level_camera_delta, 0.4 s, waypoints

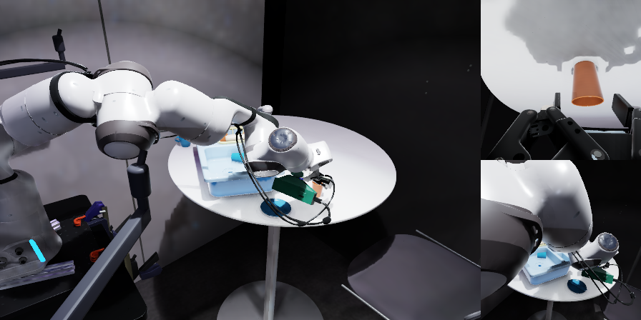R 257 615 978, 44 72 54, -77 -1 64, 66. Camera 673, 0 48 88, 100 0 0

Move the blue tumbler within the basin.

R424434521493494504501
